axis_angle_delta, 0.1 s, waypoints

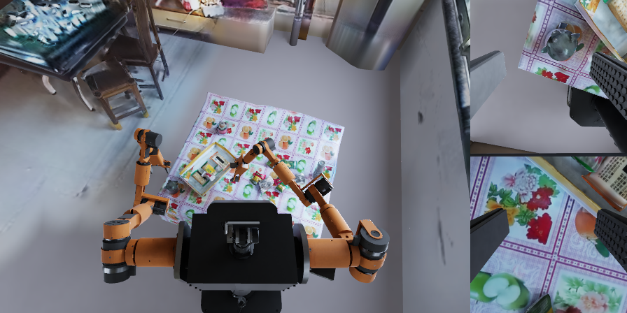R 510 49 62, 6 38 -92, 100 -6 4, 72. L 453 408 209, -2 1 -100, 1 -100 -1, 72. Camera -143 2 1418, 49 2 -87, 1 -100 -2

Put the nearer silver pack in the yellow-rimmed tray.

right position: -1.6 -8.2 -1.4; rotation: -0.07 0.16 0.98 18.0; gripper: 7.3
